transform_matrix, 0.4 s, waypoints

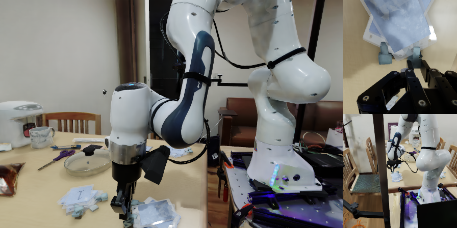R 443 233 47, 10 -1 -99, -5 100 -2, 20. Camera 257 609 417, 16 -96 -23, -99 -16 1
matrix: -0.993 -0.051 0.105 0.443 -0.052 0.999 -0.011 0.233 -0.104 -0.016 -0.994 0.047; gripper: 0.020

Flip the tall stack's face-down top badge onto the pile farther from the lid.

matrix: -0.994 -0.044 0.101 0.457 -0.047 0.999 -0.019 0.233 -0.100 -0.024 -0.995 0.046; gripper: 0.000
